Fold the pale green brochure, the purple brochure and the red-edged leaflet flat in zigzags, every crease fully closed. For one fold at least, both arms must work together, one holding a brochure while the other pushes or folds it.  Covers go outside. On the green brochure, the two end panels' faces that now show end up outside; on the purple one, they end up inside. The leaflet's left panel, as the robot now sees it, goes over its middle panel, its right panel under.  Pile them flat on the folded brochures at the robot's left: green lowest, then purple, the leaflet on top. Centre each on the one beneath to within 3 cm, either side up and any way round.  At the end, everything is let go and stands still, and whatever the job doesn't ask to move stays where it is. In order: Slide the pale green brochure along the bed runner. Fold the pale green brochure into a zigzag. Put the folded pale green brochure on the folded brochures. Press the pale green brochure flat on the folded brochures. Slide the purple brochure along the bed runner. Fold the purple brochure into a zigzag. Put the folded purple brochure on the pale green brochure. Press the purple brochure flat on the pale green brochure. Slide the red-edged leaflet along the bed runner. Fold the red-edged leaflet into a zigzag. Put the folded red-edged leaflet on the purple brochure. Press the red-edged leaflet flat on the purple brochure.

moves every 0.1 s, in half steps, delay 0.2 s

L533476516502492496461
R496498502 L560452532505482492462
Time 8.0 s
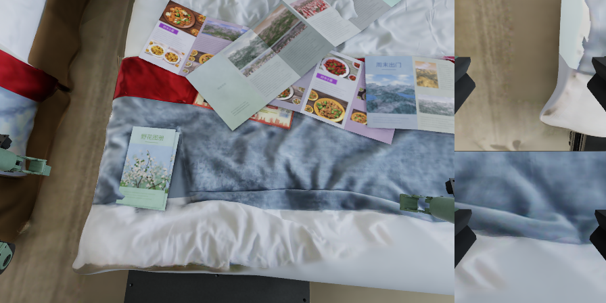C575 R599667264503597525600499492077e614647203 L374662283500600502600500491077e356638241

R496498502 L575442541507480489460
L573442539505480490460e544462551
L542466521504490494472e512474529
L506490506502498498486
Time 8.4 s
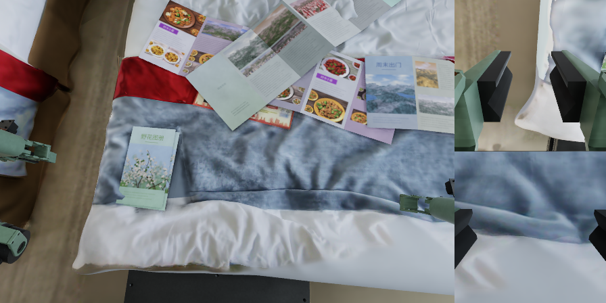C575 R599667264503597525600499492077e614647203 L388653289506600505600494502022e365635248

L494500498
L496500498
L496502498
L496502498
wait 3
L504502504e502498502
L523504516500494498500e508498503
L550510531500486494500e518496507
L573514543501480492500e528496506
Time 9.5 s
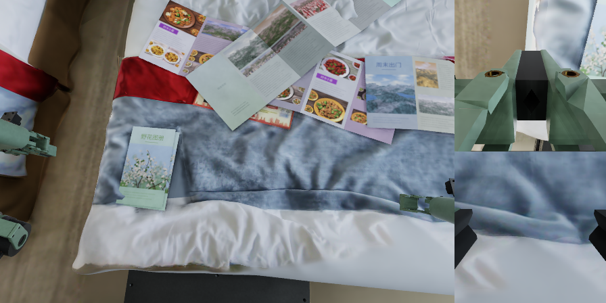C575 R599667265503597525600499492077e614647203 L392650292508599506599491505000e367632251

L594520556503476490500e537494508
L613526565503472488500e543492509
L623530568503470488500e549490509
L637532575505466488500e557488510
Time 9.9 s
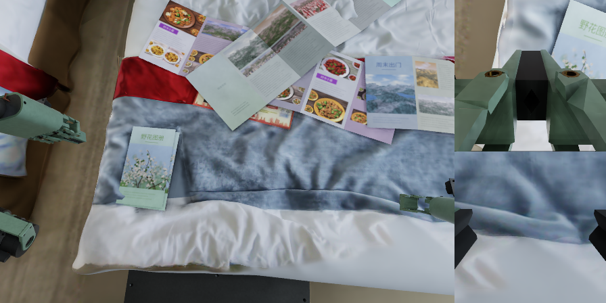C575 R599667265503597525600499492077e614647203 L409654302514599509596485522000e373631253

L643536577507464487500e561486508
L645538576509464485500e563484506
L645538574511464485500e562482504
L643536571513464485500e564480504
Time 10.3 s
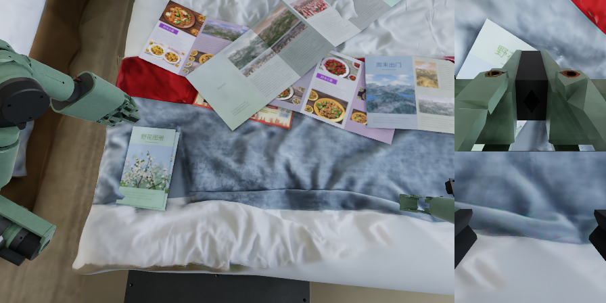C575 R599667265503597525600499492077e614647203 L438662318520596518585474547000e385628254

L633534565513466485500e562478502
L628530562515470485500e564476500
L618524556515474485500e562476498
L608520551515476485500e556478496
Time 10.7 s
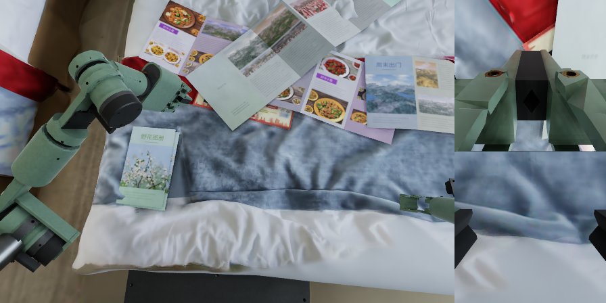C575 R599667265503597525600499492077e614647203 L467670333524592532565460565000e398624255

L597512542515480485500e550478495
L584506534513486485500e544482493
L570504529511490487500e538484493
L555500520509492489500e530488494
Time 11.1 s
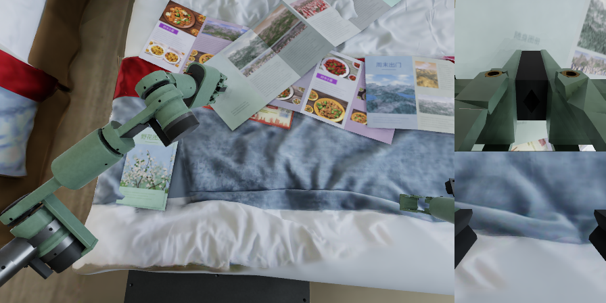C575 R599667265503597525600499492077e614647203 L489674343527584546547447570000e409619254

L541498513507494491500e522492495
L525498508506496496500e512496497
L508500503e504498500
hold
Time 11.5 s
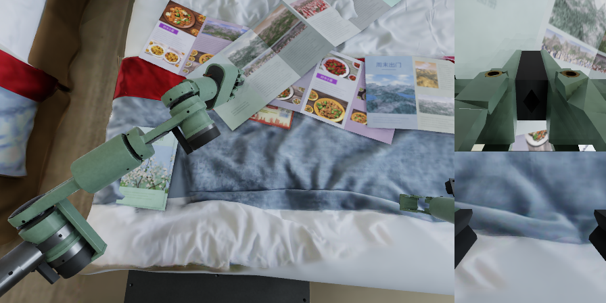C575 R599667265503597525600499492077e614647203 L499674347530579553538439569000e415617253

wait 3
L500502500
L500504500
L500504500
L500504500e487490513
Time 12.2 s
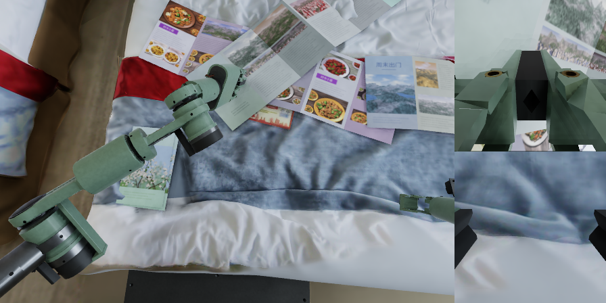C575 R599667265503597525600499492077e614647203 L500674348530579554538438569000e416616253

L500504500e485488517
L498506502
L500504502
hold
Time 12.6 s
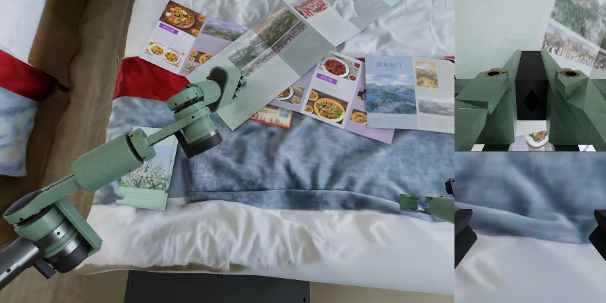C575 R599667265503597525600499492077e614647203 L501675347530579554538438569000e414615254

L500504500
L500506500e487490513
L500504500e485486517
L496502502
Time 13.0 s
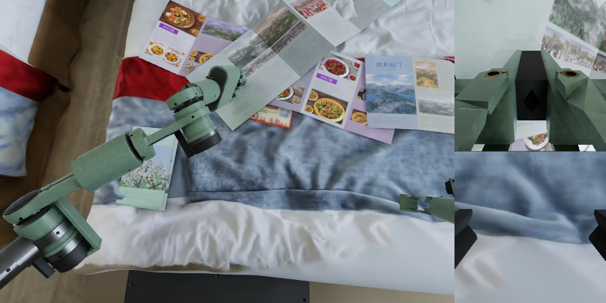C575 R599667265503597525600499492077e614647203 L501676347530579554538438569000e414615255

L498504500
L500506500
L500504500
L500504500e491488511
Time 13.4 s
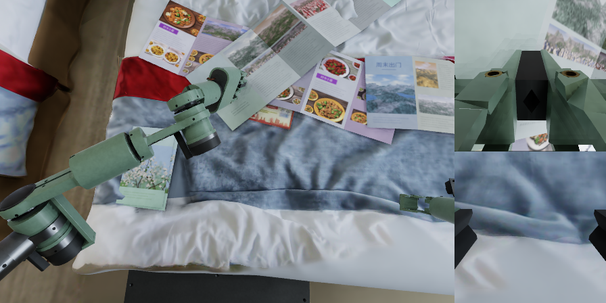C575 R599667265503597525600499492077e614647203 L501677348530578554538438568000e412613256

L500504500e491486513
L500506500
L500504502
L500504500
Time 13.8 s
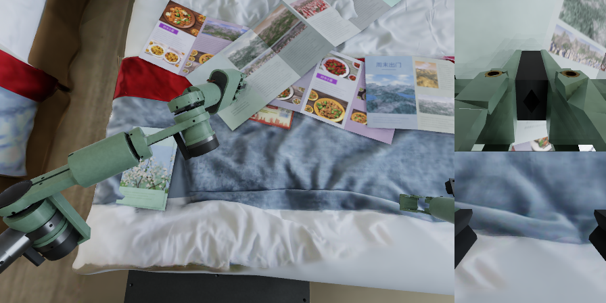C575 R599667265503597525600499492077e614647203 L501678347530579554538438569000e411612258

L500504500
L500506500e493490509
L500506500e493488511
hold
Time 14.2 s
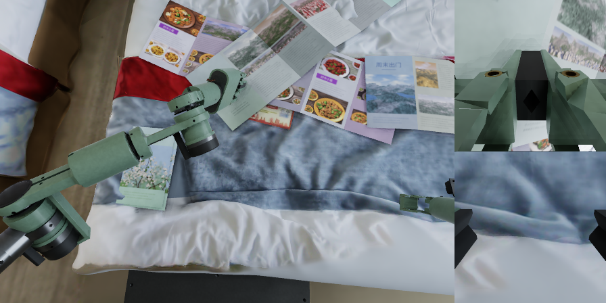C575 R599667265503597525600499492077e614647203 L501679347530579554538438569000e411612258

L500502502
L500504500
L500504500
L500504500e495490508
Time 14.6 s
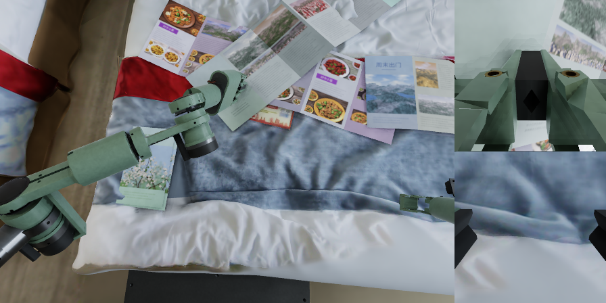C575 R599667265503597525600499492077e614647203 L501680348530579554538438569000e411611259

L500504500e495488510
L498504502
L500504500
hold
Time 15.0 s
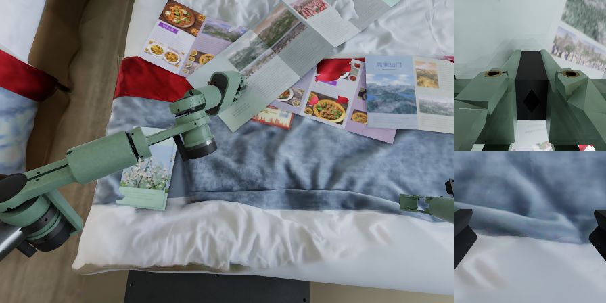C575 R599667265503597525600499492077e614647203 L501681347530579554538438569000e410610260

L500504500
L500506500
L500506500e497490508
L500504500e495488508
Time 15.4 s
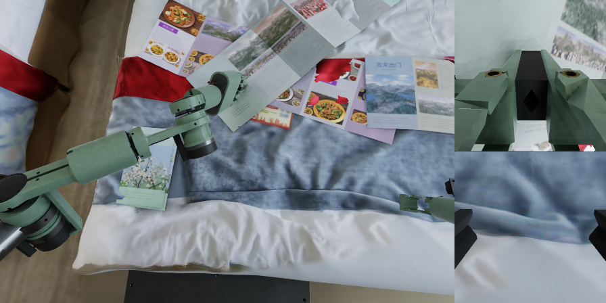C575 R599667265503597525600499492077e614647203 L501681348530578554538438568000e410609260

L500500500
L500500500
hold
hold
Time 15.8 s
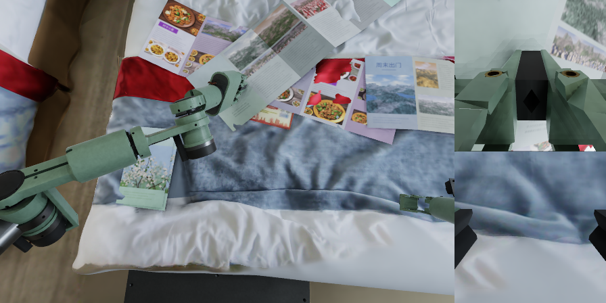C575 R599667265503597525600499492077e614647203 L501681348530578555538438568000e409608261

L488500503
L476502504
L472502506
L470502506
L468502506
L470502506
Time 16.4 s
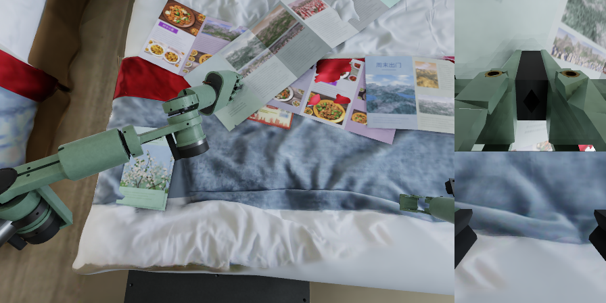C575 R599667265503597525600499492077e614647203 L498681348531578554538438568000e406609262

L470504508
L480504505
L478502505e479496509
L472502506e471496510
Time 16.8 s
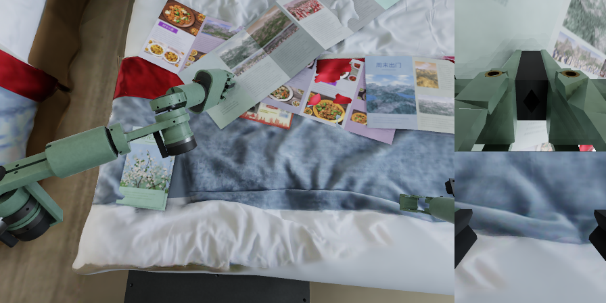C575 R599667265503597525600499492077e614647203 L493681350531578554538437568000e400610263

L468502508
L470504506
L468504506
L468504506
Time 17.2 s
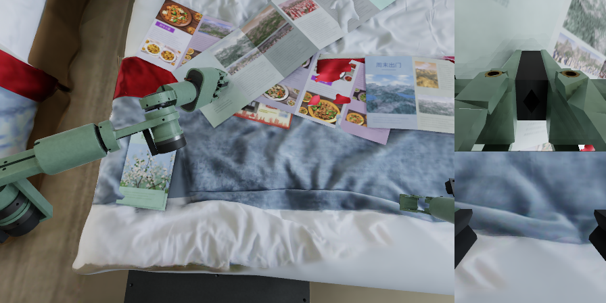C575 R599667265503597525600499492077e614647203 L487681351531578554538437568000e395610265

L468502506
L478502503
L476504504
L472504504
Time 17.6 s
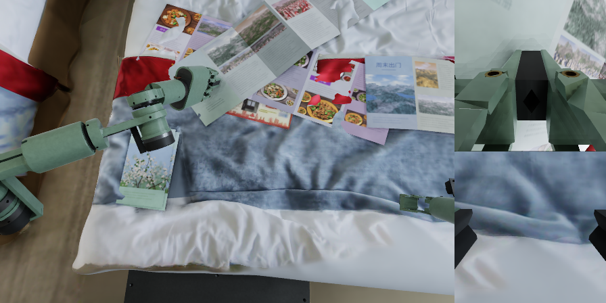C575 R599667265503597525600499492077e614647203 L482681352531578554538437568000e389610266

L468504506
L468504506
L468504506
L468504506
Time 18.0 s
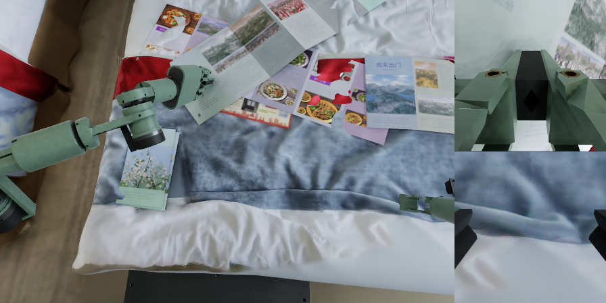C575 R599667265503597525600499492077e614647203 L477681353531578554538437568000e384611266

L470502506
L478504503
L476504504
L472504504
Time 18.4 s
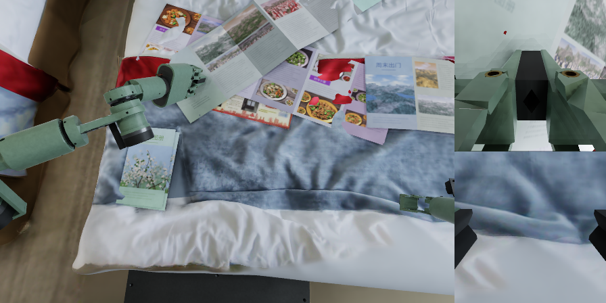C575 R599667265503597525600499492077e614647203 L471681354531578554538437568000e379611266

L468504504
L468504504
L468504504
L468504504
